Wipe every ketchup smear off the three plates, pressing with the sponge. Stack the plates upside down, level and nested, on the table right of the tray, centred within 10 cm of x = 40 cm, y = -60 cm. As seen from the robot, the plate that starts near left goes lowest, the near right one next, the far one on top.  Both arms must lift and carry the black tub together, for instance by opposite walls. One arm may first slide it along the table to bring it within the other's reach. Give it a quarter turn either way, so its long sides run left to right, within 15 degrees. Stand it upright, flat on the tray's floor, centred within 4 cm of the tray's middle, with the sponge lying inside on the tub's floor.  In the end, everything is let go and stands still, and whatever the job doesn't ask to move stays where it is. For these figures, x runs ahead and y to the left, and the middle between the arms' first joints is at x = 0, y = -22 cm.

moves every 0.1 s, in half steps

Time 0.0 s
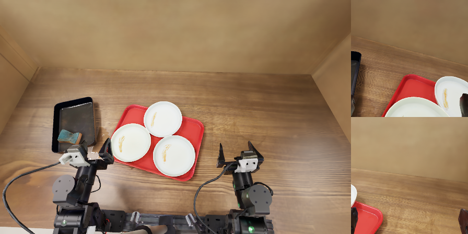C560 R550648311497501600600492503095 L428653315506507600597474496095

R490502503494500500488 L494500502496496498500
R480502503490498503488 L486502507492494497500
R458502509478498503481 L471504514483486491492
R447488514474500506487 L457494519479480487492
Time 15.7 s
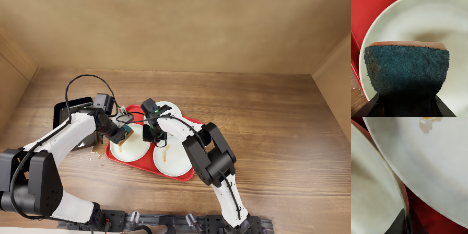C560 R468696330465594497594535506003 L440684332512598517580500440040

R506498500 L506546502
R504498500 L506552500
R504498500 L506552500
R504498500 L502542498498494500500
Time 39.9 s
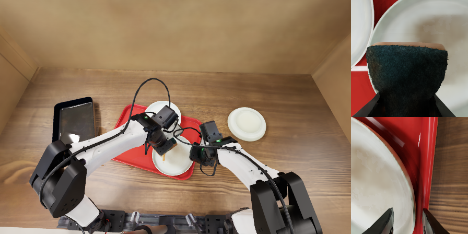C560 R516693309465593513589538473027 L487682319515598512562501422040

R499526484492500495500 L526502496500514498500
R499526484492500495500 L528502496500514498500
R499526484492500495500 L530502496500514498500
R499526484492500495500 L524500496500512498500
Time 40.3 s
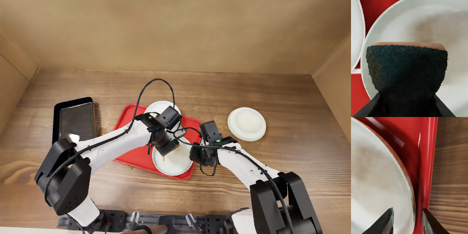C560 R516693309465593513589538473027 L490682318515598512558501419039

R499526484492500495500 L518500497500510496500
R499526484492500495500 L512498497500508496500
R499526484492500495500 L512500497500506498500
R499526484492500495500 L510500497
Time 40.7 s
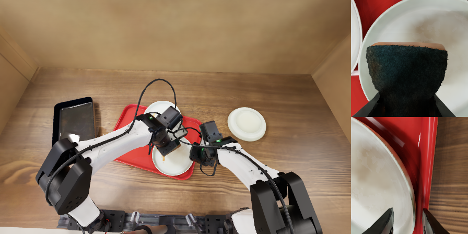C560 R516693309465593513589538473027 L490682318516598512557501418039

R499526484492500495500 L510500497
R499526484492500495500 L508500499
R499526484492500495500 L506500500
R499526484492500495500 L504498500
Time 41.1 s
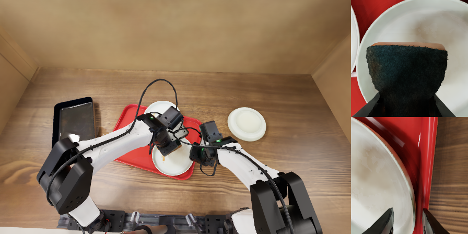C560 R516693309465593513589538473027 L491682318516598511556500417039

R499526484492500495500
R499526484492500495500
R499526484492500495500
R499526484492500495500
R499526484492500495500
R499524484492500495500
R499522486492500495500
R499516488492500495500
R499510492494500494500
R500506496494500494500
R498500498494500494500
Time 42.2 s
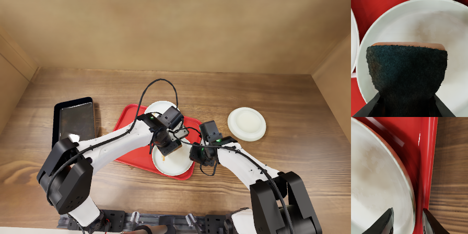C560 R516693309465593512589537473027 L492682318517598511555500417039

R498498500494500494500
R498496502496500494500
R498496504
R498496504
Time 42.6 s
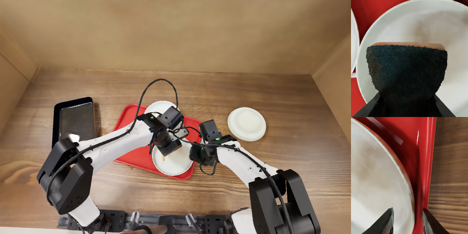C560 R516693309465593511589536472027 L492682318517598511555500417039

R496496504
R496494504
R496496504
R496494506
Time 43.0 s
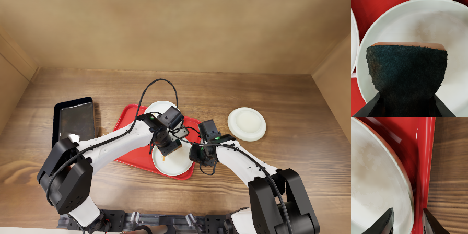C560 R516693308467594509590535472027 L492682318517598511555500417039

R496494506
R496494506
R498496506
R500496504
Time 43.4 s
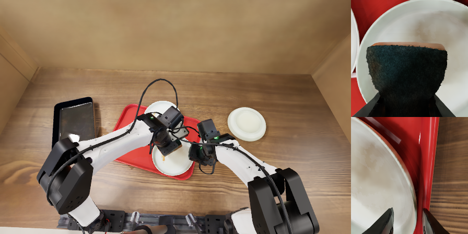C560 R516693309467594509590534472027 L492682318517598511555500417039

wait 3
L498500500
R498498502 L496500500
R496496502 L494500502
R492496503 L490500503
R488498501 L486502505
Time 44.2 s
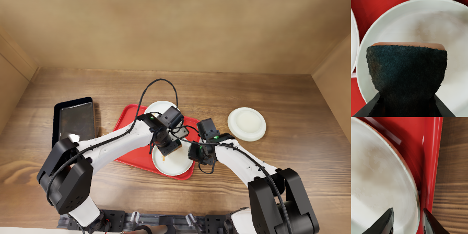C560 R515692310467594510590535472027 L492682318517598511555500417039

R486500503 L482502505
R486506503500498500500 L480502505
R484508503 L476502508
R484512501500496502500 L474502506
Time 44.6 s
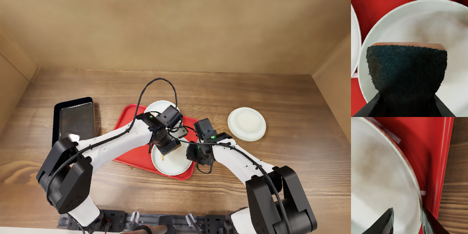C560 R513693309467594509590534473027 L491682319516598512555501416039

R484512505500494502500 L474502504
R488510505 L478502501
R488510505502494502500 L480502499
R486510505502494502500 L478502497
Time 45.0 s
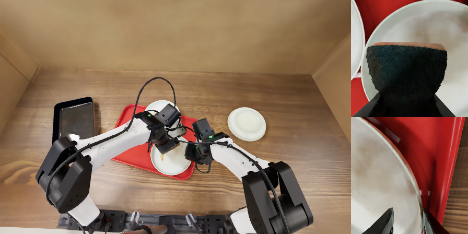C560 R512694310468594508590533474027 L490682320516598512555501416039

R488510503502492502500 L480502497
R490510501502492500500 L480502495
R492506503502494502500 L482502495
R492504503502494502500 L482502495
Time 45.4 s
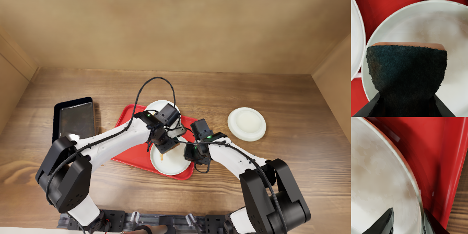C560 R511695310468594508591533474027 L489682320516598512555501416039

R494504502 L482502495
R494502502 L482502493
R494502502 L486498495
R494502502 L494496496
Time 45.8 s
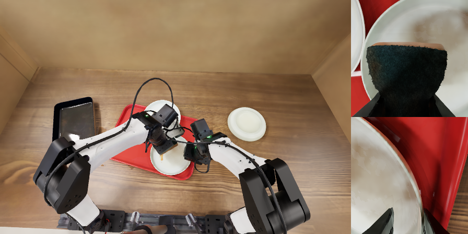C560 R511695310468594508591533475027 L487683320516598511555500416039

R494502500 L498496500
R496500500
hold
hold
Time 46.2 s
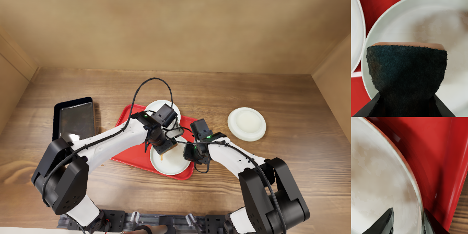C560 R511696310467594508591534477027 L487682320516598511555500416039

hold
hold
R504502498500500500473 L500506500
R510504497500500500473 L502514500
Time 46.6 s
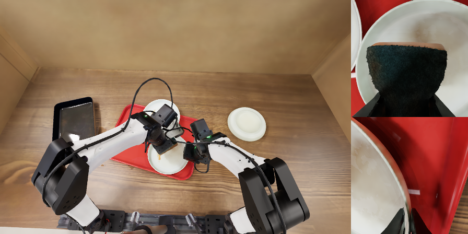C560 R511696310467594508591534478005 L487683320517598511555500416039

R516506495500500500494 L502532500
R520508493 L504546500498498500500
R519508491 L502558496496498502500
R517508487 L500568494492496505500
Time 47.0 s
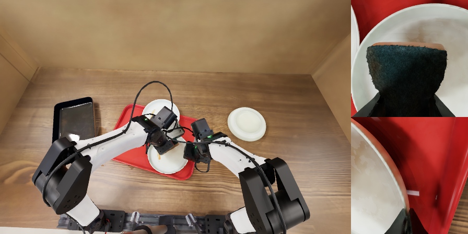C560 R511695311467594509592535479003 L489687321520597515555501416039

R515508485 L497570490490494507500
R513508485 L495566488490492507500
R513508487 L493550488492482507500
R513508487 L491542487492472505500
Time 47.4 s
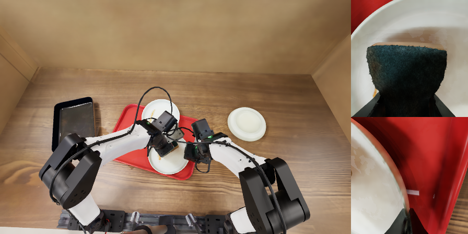C560 R512696311466594508591535479003 L488693321519597514558500419039

R511506489 L489532487492460505500
R509504491 L487528485492452507500
R508502493 L489522487494446506500
R508502493 L489520485496442506500
